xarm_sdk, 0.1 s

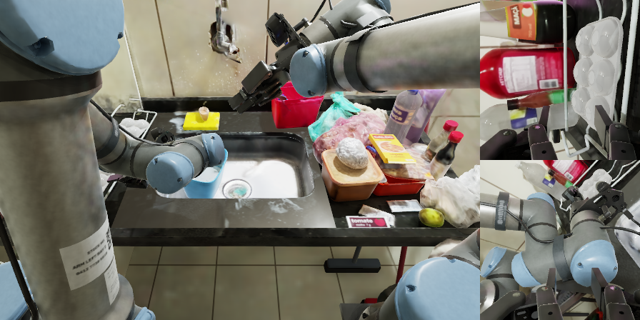R 357 -21 292, -24 81 -54, 64 -28 -71, 36. L 368 323 91, 11 94 -33, -4 -33 -94, 45. Camera -155 -36 613, 73 2 -68, 1 -100 -2
right.set_servo_cartesian([356.5, -21.3, 292.4, -127.0, -26.8, 35.4])
right.set_gripper_position(345)
left.set_servo_cartesian([368.0, 322.8, 90.7, -109.3, 0.3, -6.9])
left.set_gripper_position(435)

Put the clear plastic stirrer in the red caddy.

right.set_servo_cartesian([356.5, -21.3, 292.4, -126.9, -26.8, 35.4])
right.set_gripper_position(346)
left.set_servo_cartesian([366.9, 335.3, 95.7, -113.9, 2.0, -4.0])
left.set_gripper_position(433)
